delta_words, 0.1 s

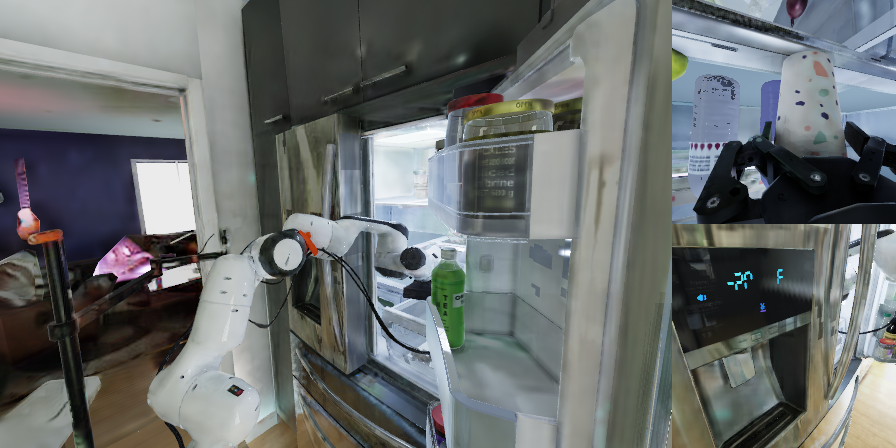R 349 381 1042, 41 45 79, -89 1 46, 88. Camera 661, -1 15 99, 100 4 0

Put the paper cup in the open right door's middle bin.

R right 1 down 4 away 3 tipnear 1 tipleft 1
